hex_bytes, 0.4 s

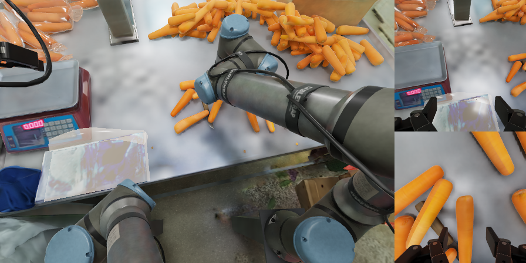R 98 673 460, 0 100 1, 93 0 -36, 62. L -372 321 284, -2 88 47, 100 1 3, 87. Camera 752, 0 92 39, 100 0 0

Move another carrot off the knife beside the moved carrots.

8027FC8E17FD7F37FF5D1800800800800800800013
